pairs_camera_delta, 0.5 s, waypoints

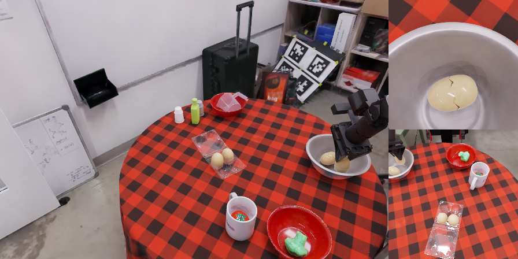R 486 96 832, 0 42 91, 99 -9 5, 38. Camera 699, -5 -78 -63

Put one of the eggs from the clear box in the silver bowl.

position x=+4 y=+17 z=+12 rotation rx=-1.5 ry=-0.3 rz=-0.4 grip=+20
